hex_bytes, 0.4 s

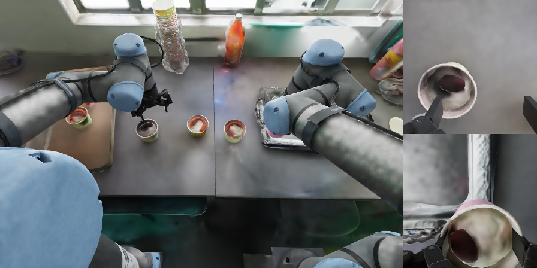R 275 616 386, 0 100 0, -11 0 -99, 69. L -185 641 447, 0 100 0, 91 0 41, 88. Camera 748, -1 87 49, 100 1 0

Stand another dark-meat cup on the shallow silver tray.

A6C5D58068008008003494D4D3C7FC7FC8096B7000
